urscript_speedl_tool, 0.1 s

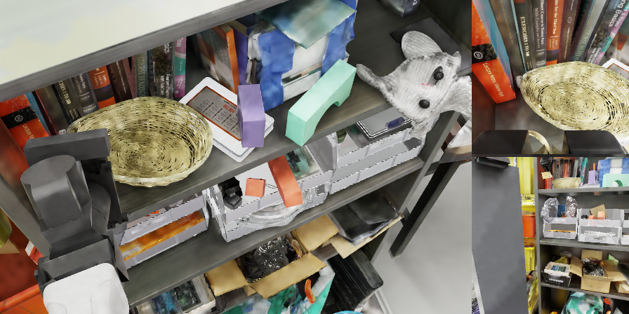R -197 656 345, -15 51 85, 98 -1 18, 5. Camera 1134, 0 85 53, 100 0 0

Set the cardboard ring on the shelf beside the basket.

speedl(in_tool([-0.041, -0.019, 0.029, -0.04, -0.18, 0.03]), a=5)
rq_move(255)
